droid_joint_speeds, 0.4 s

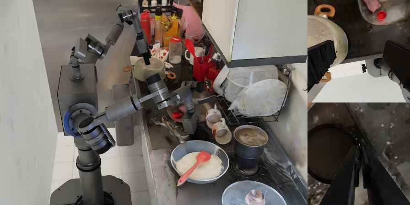R joints 26 64 -24 -65 111 75 86, 508 -230 44, 22 -13 -97, -50 -87 0, 4. L joints -54 21 3 -120 -122 97 -72, 334 337 206, 26 -5 -97, -17 -99 1, 72. Camera 110 -1553 1196, 11 82 -56, 99 -14 0

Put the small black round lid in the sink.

[0.04, 0.00, 0.01, -0.01, 0.01, 0.04, 0.01, 1.00, 0.00, 0.00, 0.00, 0.00, 0.00, 0.00, 0.00, 0.00]
